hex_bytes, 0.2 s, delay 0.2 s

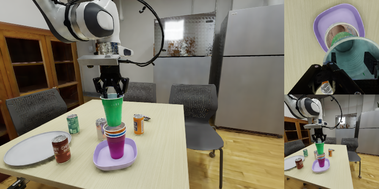R -122 169 524, 0 100 -1, -97 0 23, 52. Camera 420, -1 26 96, 100 3 0

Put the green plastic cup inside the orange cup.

7F1804961800800800654
